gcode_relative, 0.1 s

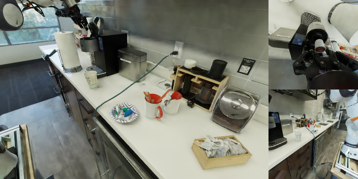R 643 508 367, 44 15 -88, -32 95 0, 49. Camera 256 -573 510, 54 66 -53, 78 -62 2

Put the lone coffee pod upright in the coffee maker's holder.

G91 G1 X1.3 Y-0.9 Z-3.6 A0.0 B0.0 C0.0 S29.6
